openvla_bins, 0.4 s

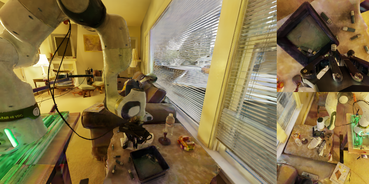R -16 320 643, -4 96 27, -95 -12 30, 14. Camera 587, 2 -96 -28

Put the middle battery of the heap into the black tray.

142 154 114 129 121 126 0
